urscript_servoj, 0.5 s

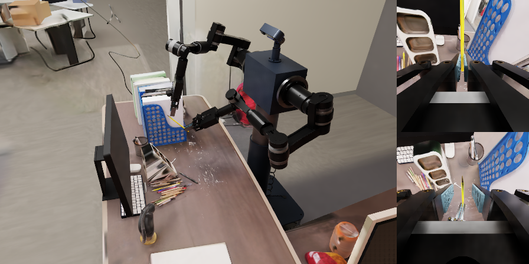R joints 20 105 -26 90 101 53, 531 -104 345, 19 -13 -97, -24 -97 8, 36. L joints 11 79 -100 151 -62 94, 454 -93 225, 68 -46 -57, -39 -89 25, 5. Camera 868 1242 1154, -28 -78 -56, -94 34 0
servoj([0.3410, 1.8268, -0.4521, 1.5716, 1.7698, 0.9173]) # right
rq_move(146) # right
servoj([0.1978, 1.3746, -1.7483, 2.6428, -1.0788, 1.6362]) # left
rq_move(239) # left

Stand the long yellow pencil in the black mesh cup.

servoj([0.2908, 1.8015, -0.4997, 1.5476, 1.7324, 0.9262]) # right
rq_move(180) # right
servoj([0.2015, 1.3727, -1.7494, 2.6400, -1.0733, 1.6377]) # left
rq_move(251) # left
